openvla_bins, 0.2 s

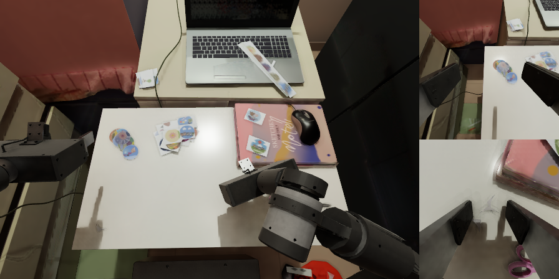R 92 113 580, -11 18 98, 93 -33 17, 44. L -315 -2 471, -4 -31 95, 100 -3 3, 86. Camera 599, 2 -41 -91

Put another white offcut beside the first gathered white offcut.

128 129 130 128 128 128 131 128 128 128 128 128 128 255
